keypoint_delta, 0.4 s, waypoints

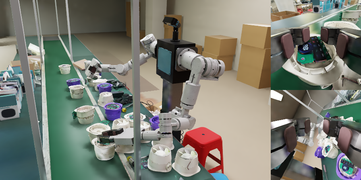R -299 546 1851, 34 0 -94, -48 86 -17, 44. L -213 790 1329, -84 28 46, 49 8 87, 31. Camera 908, 0 34 94, 100 0 0

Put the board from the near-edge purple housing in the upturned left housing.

R500500500502496501498504499 L500503499500499502500499503
